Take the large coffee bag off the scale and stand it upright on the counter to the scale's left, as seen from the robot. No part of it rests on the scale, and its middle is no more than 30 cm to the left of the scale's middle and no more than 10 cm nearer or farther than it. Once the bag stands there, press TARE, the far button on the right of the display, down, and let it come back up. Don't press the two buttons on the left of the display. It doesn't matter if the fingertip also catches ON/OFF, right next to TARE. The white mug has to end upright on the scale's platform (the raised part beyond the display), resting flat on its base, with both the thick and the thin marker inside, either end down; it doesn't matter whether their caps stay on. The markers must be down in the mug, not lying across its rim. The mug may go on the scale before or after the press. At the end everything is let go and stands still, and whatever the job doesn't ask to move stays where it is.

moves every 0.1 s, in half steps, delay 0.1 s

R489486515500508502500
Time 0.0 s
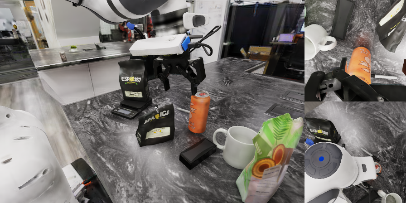C528 R521553352518598505423511563085e408482283

R481474530500518504500
R465464554501526508500
R454460569501532510500
R453462575501532510500
R451466579499534512500
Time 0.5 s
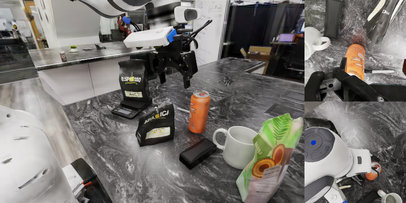C528 R516549359517598505431509572085e408481285

R449470579499534512500
R449470581501536512500
R449472581501536512500
R447472581501536512500
R447472581501534512500
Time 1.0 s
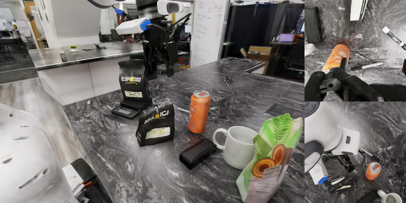C528 R507544374513599503447504585085e410479290

R448472583503534512500
R446472583503534512500
R446472583503536512500
R446472583503536512500
R446474583503536512500
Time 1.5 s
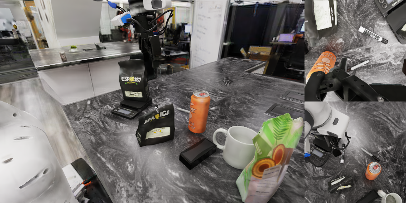C528 R497539389509600504466499594085e413478296

R445474581503534512500
R445476581503536512500
R444478584503536512500
R445480581503536512500
R447484577503534512500
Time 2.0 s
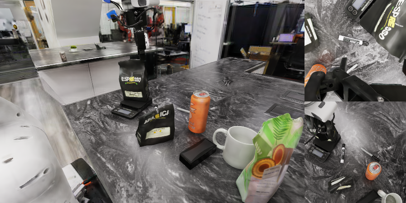C528 R488536405506600506488494599085e416477302

R452488569503532510500
R457492558503528510500
R464494550503524508500
R472494539503518508500
R477500530503516506500
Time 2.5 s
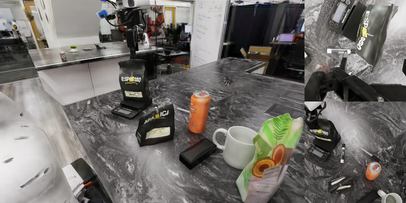C528 R480534416504600508505491600085e419477307

R482504526503514506500
R484508524503512506500
R486510523502510504500
R486510525504510504500
R486510525504510504500
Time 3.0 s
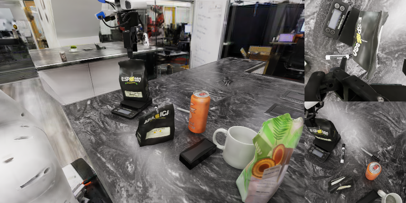C528 R478536419502600508512491599085e420476308

R486508523504510504500
R490506517504508502500
R491504513504506502500
R493502509
R493502509
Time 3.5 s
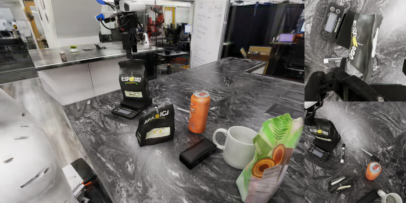C528 R477537421502600509516491598085e421476309

R493502507
R493502507
R494502505
R496502502
R498504500
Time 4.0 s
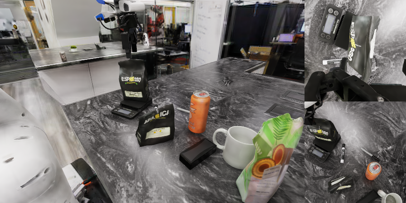C528 R477537422502599510517489598085e421476309

hold
hold
hold
hold
hold
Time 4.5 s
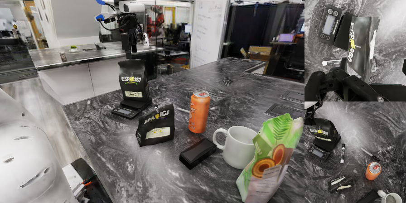C528 R476537422501599511517489598085e421476309

hold
R500514496500502500460
R499530492500504500460
R499542492500504500460
R497544490500504500463
R497538490500502498472
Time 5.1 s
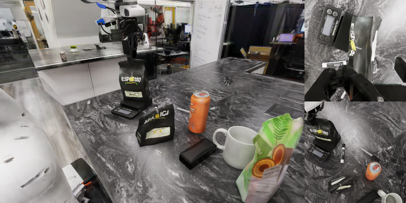C528 R477542422501599511519489598060e421476309

R497532492500502498481
R497518492500500498489
R497508492
R499500494500500498464
R499496494500500498464
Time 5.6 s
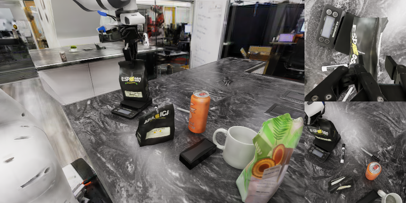C528 R476547422501599510519490598036e420477309

R499496494500500498464
R499496494500500498472
R500484496500500498481
R500472496500500500488
R500456498500500500489
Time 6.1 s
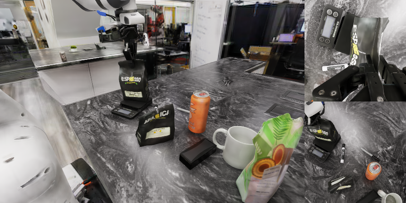C528 R476547422502599510519490598011e420477308

R500444498500500500490
R502448498
R502458498
R504470498
R504478498
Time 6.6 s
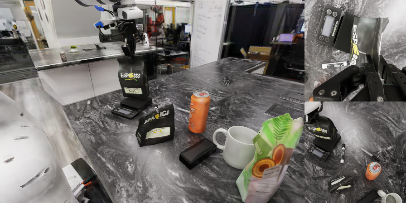C528 R476542422503599512519488597011e419477307

R504480498
R506482499
R508488501
R508496501
R506502503
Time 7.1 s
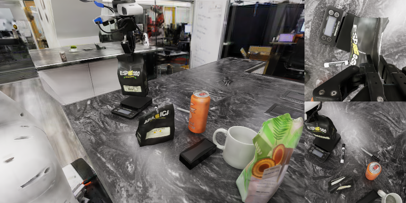C528 R476539421502599511519489598011e419477308

R504504502
hold
hold
hold
hold
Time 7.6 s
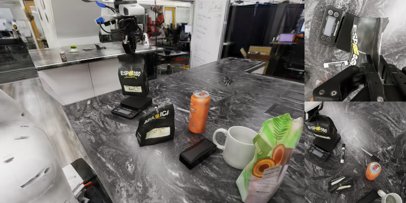C528 R476540422501599510519490598010e420477309

hold
R475496512500490498490
R450494527500482498490
R426494541500472498490
R410494551500468500490
R407496555500466500490
R432498543500474502490
R436504544500472502490
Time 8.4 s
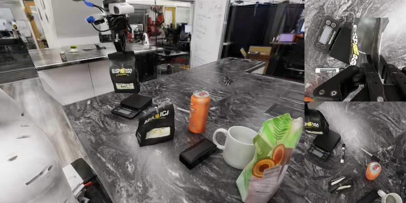C528 R463538428501599511505489599010e420477309

R434508546500470502490
R423510553498466502490
R434510546500472502490
R434520546500472502490
R436530546500470500490
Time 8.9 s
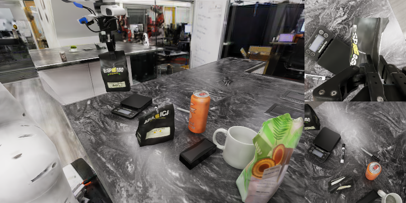C528 R451539435498599510488490599010e421477313

R434536548500468500490
R452530543502476500490
R467538537504480500490
R481542530504484498490
R486544525506486497490
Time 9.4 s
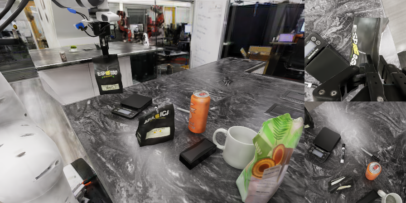C528 R441544440496600508475491596010e423477317

R486546521506488497490
R489544515506490497490
R491540509504492498490
R493536507504494496490
R495532507506494495490
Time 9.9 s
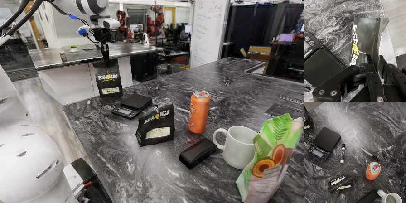C528 R440550442495600508470491595010e425477319

R495526507506494495490
R495524507506496497490
R494522505506496497490
R496520504506496497540
R498518502506496497540
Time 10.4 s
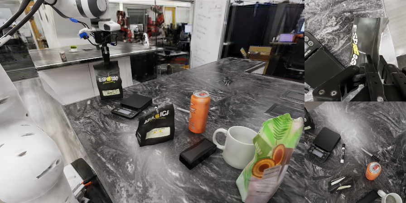C528 R440553442495600508470491595011e425477319

R498514502506496497540
R498514500504496498532
R498516500504498498524
R498516498504498498516
R498516498504498498508
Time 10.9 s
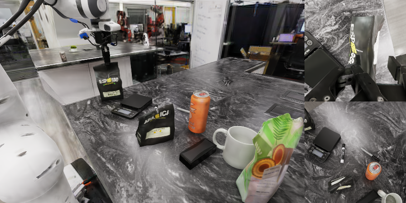C528 R440553443495600508469491595049e425477319

R498516498
R498516496
R497512494
R497506494
R498500496
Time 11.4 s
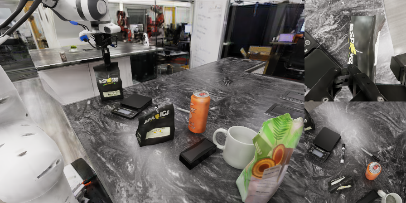C528 R440555443496599510468490594053e425477319

hold
hold
hold
hold
hold
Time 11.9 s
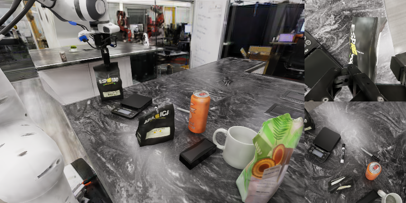C528 R440554442497599510468489594053e424477317

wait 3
R498474502498496500500
R498444502498492500500
R511408485496482500500
R523380466494472499500
R539410444492468499500
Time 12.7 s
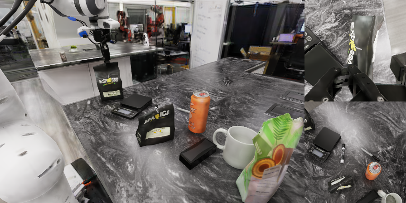C528 R441548442497599510463489592053e424477317

R546452429492468499500
R547494421492468501500
R530510439492478503500
R530528435494480501460
R530540431494480501460
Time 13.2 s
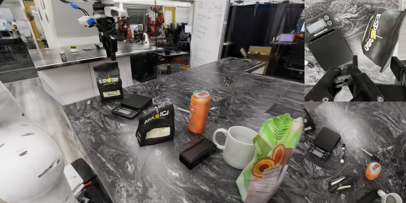C528 R450541433497600507446492584051e422477312

R535548422494480501460
R528538439498484500460
R531542443500486498468
R531548443500484498477
R536556436500482498486
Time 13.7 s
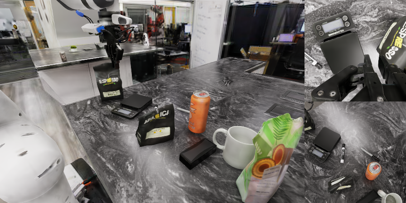C528 R457549422496600503436495577010e420477307

R529546449500486498494
R531548449502486498500
R533550447502486496500
R537558440502484496500
R530546451500488496500
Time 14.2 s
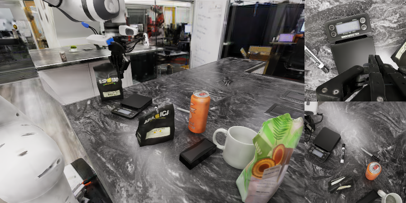C528 R463559413496600502428496570000e418477302

R532548451500486496500
R536552450499484494500
R541562444499484494500
R536550452499488494500
R536554454499488494500
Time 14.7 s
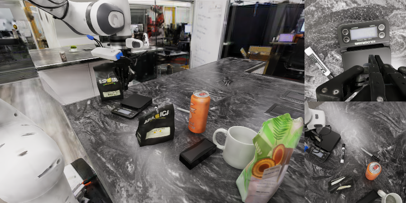C528 R468570404496600501422496562000e417477299

R534556459499486492500
R532556461499486492500
R531552465499488492500
R526536473499492492500
R522528482499494494500
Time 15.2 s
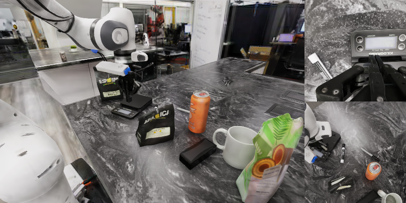C528 R472581398497600501417497556000e417477298

R519524486499496494500
R517524490499496494500
R517522492497496494500
R516520495497496494500
R516520497497498494500
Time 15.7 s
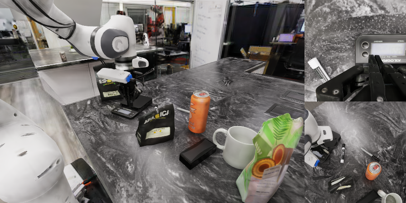C528 R473586396498600501416498554000e417477298

R516520499
R516520499498498496500
R516516499
R516510500
R516504500
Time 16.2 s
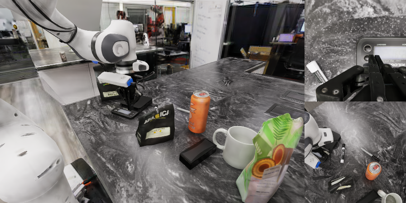C528 R473589395498600501415498553000e418477299

R516502500
R516500500
R516500500
R512500501
R508500503
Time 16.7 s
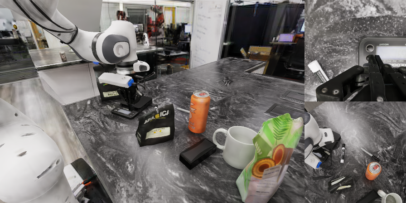C528 R474590395499600500415499553000e418477299

R504500504
R501498506
R499496506
R500496504
hold
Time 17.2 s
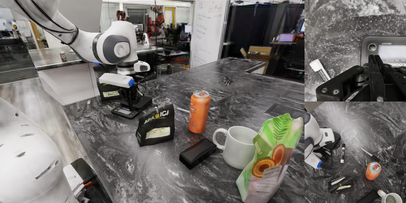C528 R475590395500600500415500552000e418477300

hold
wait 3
R498506498
R498512500
R500514500
R500518500
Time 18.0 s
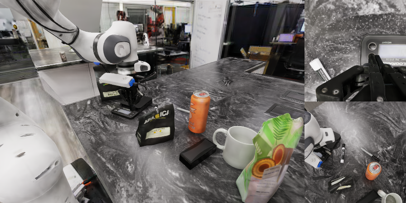C528 R475590395499600500415500553000e418477301

R500520502
R500522502
R500524502
R500526500
R500526498
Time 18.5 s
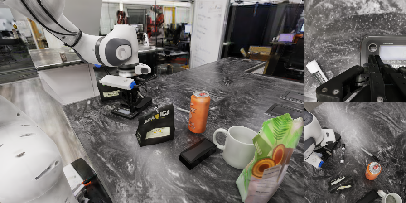C528 R475593396499600499415499552000e420476303

R500528496
R500500500500500500500
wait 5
R500474498500496500500
R500448498500494500500
R507404489500486500500
R514370481500482500500
R532352461502478500540
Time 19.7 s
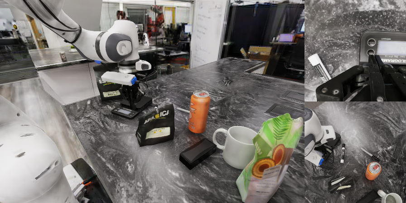C528 R476587397499600499413500549000e419477302

R545352446502474500540
R554382435502476500537
R556412432500476502529
R556436432500478502521
R538462452500484502512
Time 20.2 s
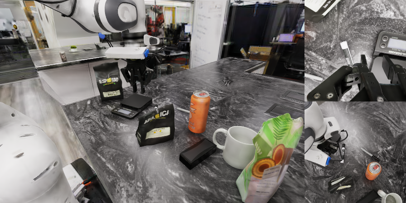C528 R486565388500600499407501536032e415478293

R540472452500486502500
R543478446500484502500
R554478437500482502500
R541480448500486504500
R543484446502486504500
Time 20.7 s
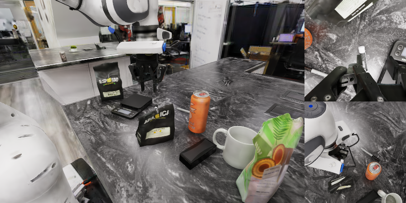C528 R497561379501600499404501528040e415478292

R547488443502486502500
R556492436500484502500
R540494450500488502500
R544494452502488504500
R547496449502486504500
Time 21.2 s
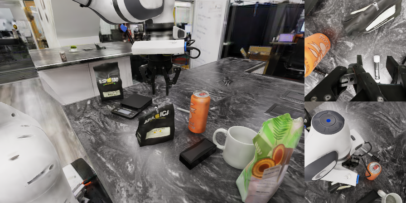C528 R507560369501600499402501521040e416478291

R561498442500484502500
R548500455500488502500
R550500455500488502500
R556502455502486502500
R565502446502484502500
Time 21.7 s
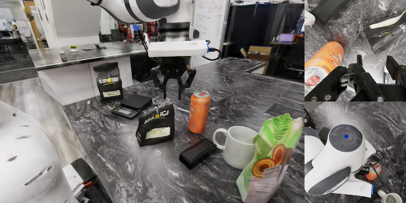C528 R516560359500600499401501513040e418478291

R552500459502488502500
R556502459502488502500
R560502456502486500500
R572504449502484500500
R557504461502488500500
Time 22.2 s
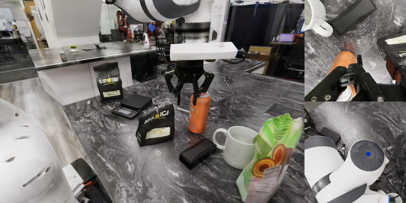C528 R526560349499600498400499506040e422477292

R561506460504488500500
R566506458504486500500
R576508451504484498500
R561506462502488498500
R563510462502488498500
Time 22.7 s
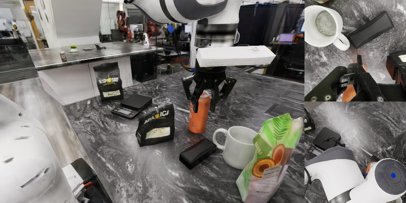C528 R537561339499600499400499499040e427477294

R561514464502488498500
R561514464502486498500
R557514465504488500500
R546510478504490500500
R537514486504492500500
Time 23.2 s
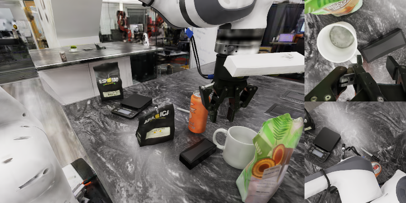C528 R546564331499600497400499492040e432477297

R530516497506494497500
R524518502506494497500
R520516502508496499500
R518514502508496499500
R518514500508496499500
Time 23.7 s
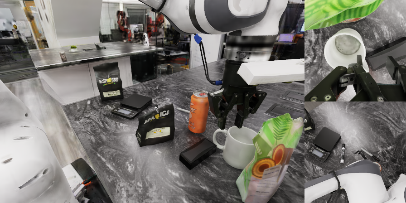C528 R550567328499600496401499488040e436477300

R518514500508496499500
R516512502508498499500
R515508507508498497500
R513504511508498497500
R509500511508498497500
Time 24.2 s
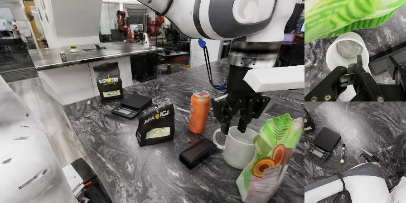C528 R552569326499600496401498487040e437477301

R507500511508500499500
R507498511508500499500
R507498511508500499500
R507500509508500499500
R505500506
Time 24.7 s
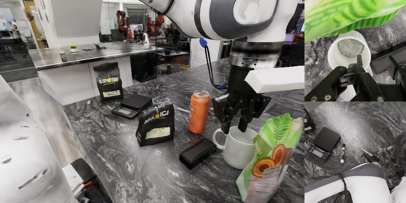C528 R553569327499600498401499487040e438477301

R501500506
R500500504
R499500506
R498500504
hold
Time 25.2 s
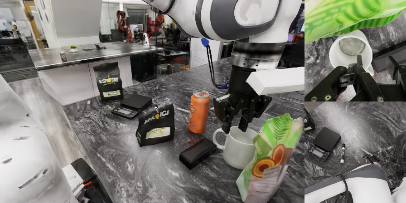C528 R553569327499600500401499486040e438477301

hold
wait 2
R500520500
R498540500
R498554500
R494562501
